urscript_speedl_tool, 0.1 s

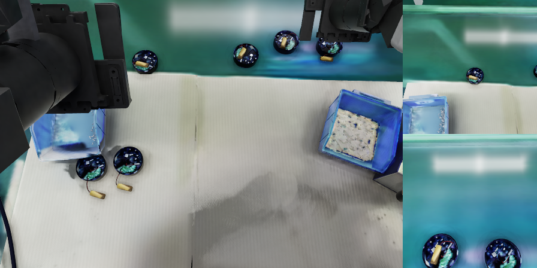R 245 464 389, 1 72 69, 100 0 -2, 74. L -138 310 185, -1 67 75, 100 0 2, 74. Camera 537, 0 94 35, 100 0 0

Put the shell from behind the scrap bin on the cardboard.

speedl(in_tool([-0.060, 0.080, -0.033, -0.20, -0.10, 0.16]), a=5) # right
rq_move(1) # right
speedl(in_tool([0.000, 0.000, 0.000, 0.00, 0.00, 0.00]), a=5) # left
rq_move(1) # left
